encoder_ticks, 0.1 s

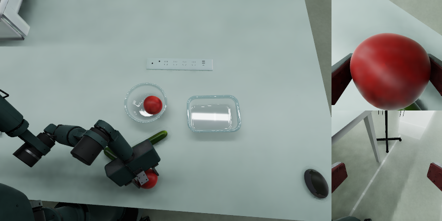R joints 74 -84 69 133 -20 -63 -157, 319 -413 106, 78 1 -62, -1 -100 -2, 86. L joints -95 -119 141 -107 3 104 33, 328 0 61, 6 -49 -87, -99 -13 1, 65. Camera 427 -43 762, 9 32 -94, 91 -42 -6
2893,1090,2836,3565,1820,1333,261,86,969,697,3654,832,2082,3227,2428,65

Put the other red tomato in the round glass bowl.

2893,1090,2836,3565,1820,1333,261,86,959,687,3660,820,2083,3252,2420,62
